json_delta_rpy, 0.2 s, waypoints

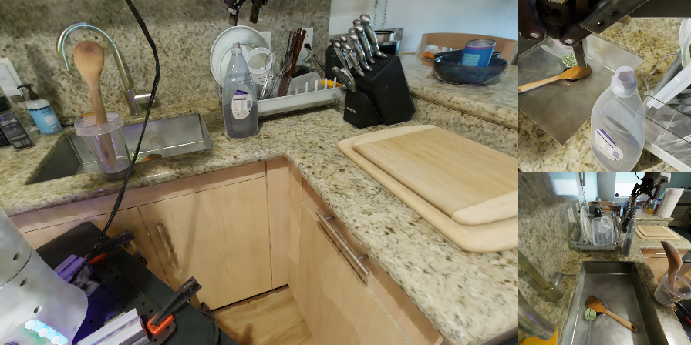R 667 69 323, -3 35 -94, 100 4 -1, 89. Camera 54 -431 363, 66 52 -55, 59 -81 -6

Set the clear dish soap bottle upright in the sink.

{"arm": {"position": {"x": -4.6, "y": 14.2, "z": -32.5}, "rotation": {"roll": -0.2, "pitch": -0.5, "yaw": -0.3}}}
